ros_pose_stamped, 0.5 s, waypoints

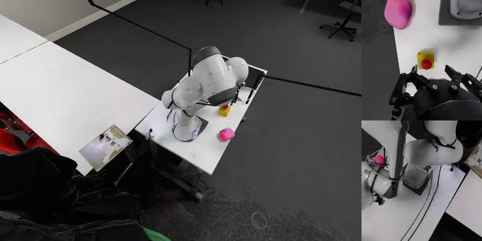R -138 -313 109, 0 1 -100, 100 0 0, 88. Camera -336 568 1052, 32 -50 -81, -84 -54 0
pose: {position: {x: -0.1379, y: -0.3131, z: 0.1088}, orientation: {x: -0.707, y: -0.707, z: -0.003, w: 0.002}}
gripper: {position: 0.0876}

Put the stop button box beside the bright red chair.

pose: {position: {x: -0.1450, y: -0.3135, z: 0.0426}, orientation: {x: -0.681, y: -0.732, z: -0.002, w: 0.000}}
